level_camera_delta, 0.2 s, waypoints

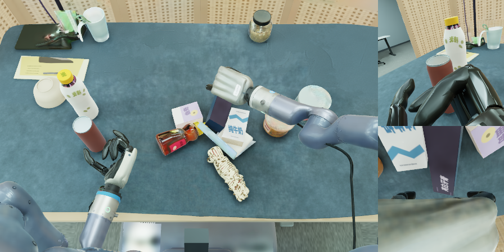R 100 759 495, 6 93 35, -94 -7 34, 85, tips -17 75 137, -23 147 143, -35 75 101, -46 77 80, -64 76 77. L -254 736 320, -72 12 69, 70 21 69, 83, tips 5 75 140, 15 147 146, 28 73 101, 37 82 77, 52 86 66. Camera 872, -2 90 44, 100 2 0

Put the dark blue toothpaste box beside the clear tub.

R496506503500500500497t500499500i500500500 L499500500500500500505t500501500i500499500m500500500
